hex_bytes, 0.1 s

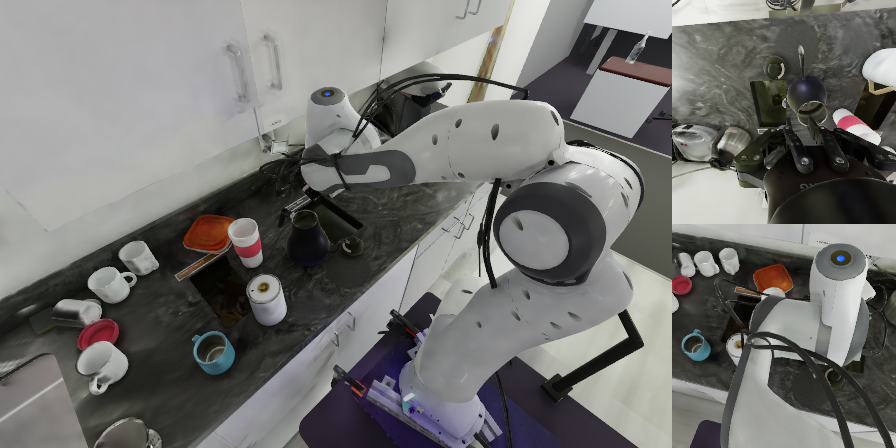R -41 614 682, -7 97 22, -75 9 -66, 34. Camera 862, 0 73 68, 100 0 0

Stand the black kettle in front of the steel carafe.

7DC83D87580C82381F9D7
